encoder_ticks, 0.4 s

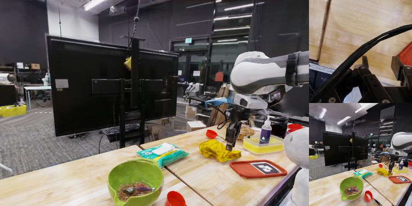R joints -23 -74 30 -170 31 101 147, 241 41 161, 7 2 -100, 25 -97 0, 42. Camera -16 611 419, 79 -59 -18, -59 -81 3
1785,1206,2389,111,2403,3199,3719,42

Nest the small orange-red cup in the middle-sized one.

1845,1158,2533,127,2554,3171,3796,42
